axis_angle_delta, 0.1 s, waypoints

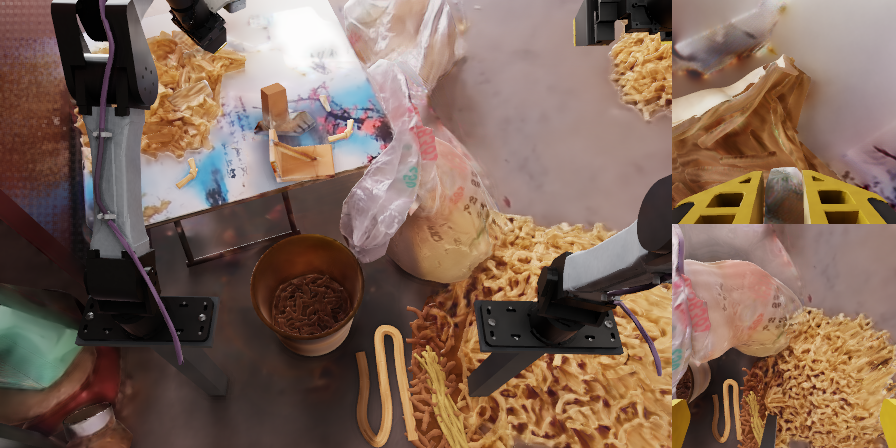R 279 -355 317, 50 -1 -87, 1 -100 2, 93. L 546 273 95, 32 -10 -94, -68 -71 -15, 15. Camera -244 0 718, 51 2 -86, 2 -100 -1

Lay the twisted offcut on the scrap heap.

right position: 0.0 0.0 0.0
left position: 0.5 2.5 0.9; rotation: -0.05 -0.20 0.98 11.8; gripper: 0.0
